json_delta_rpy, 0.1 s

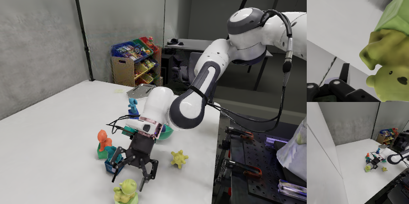R 504 247 101, 7 76 -64, -87 -27 -42, 87. Camera 318 479 571, 33 -80 -50, -93 -38 0

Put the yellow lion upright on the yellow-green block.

{"arm": {"position": {"x": -1.0, "y": -2.4, "z": 7.2}, "grip": 1.00}}
